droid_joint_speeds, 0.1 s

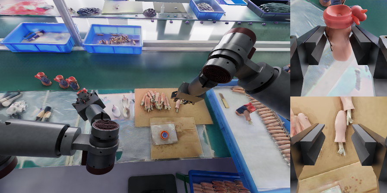R joints -23 98 47 -48 21 95 71, 493 -99 55, 33 -11 -94, -34 -94 -1, 35. L joints 29 75 1 -91 -21 115 -129, 510 370 78, 63 51 -59, 64 -77 1, 31. Camera 205 115 563, 53 -6 -85, -5 -100 4

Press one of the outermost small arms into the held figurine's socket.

[0.00, 0.01, 0.01, -0.01, 0.01, 0.00, -0.01, 0.56, 0.00, 0.00, 0.00, 0.00, 0.00, 0.00, 0.00, 1.00]
